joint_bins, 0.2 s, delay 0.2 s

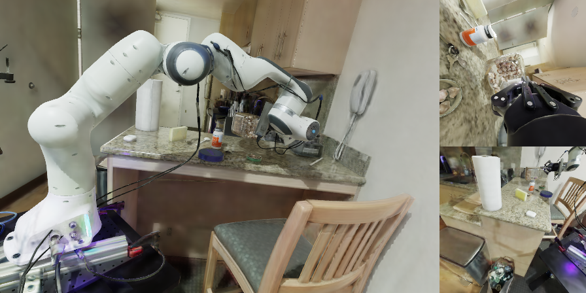R joints -33 42 6 -77 82 94 -15, 759 -118 188, 47 88 -9, 27 -5 96, 5. Camera -199 -658 336, 75 60 -28, 65 -75 15

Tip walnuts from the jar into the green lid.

139 107 121 127 103 136 148 1
